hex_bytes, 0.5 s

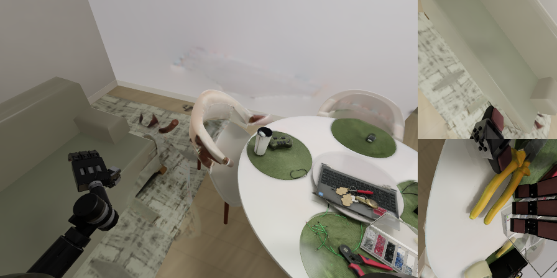R 724 877 73, -64 65 42, 48 -9 87, 46, tips -28 91 160, -24 147 174, -30 166 147, -33 179 115. L -486 764 497, 19 64 74, 98 -8 -19, 122, tips -34 -91 164, 69 -223 214, 66 -250 188, 61 -267 155. Base. Camera 900, 0 71 71, 100 -1 0

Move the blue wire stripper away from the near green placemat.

7FA7E87EA80F7F57F871380080080082C89D88F8668DF8BB8A391B8D88218057E78007FB808000800800800800800800800800800800800800800800800
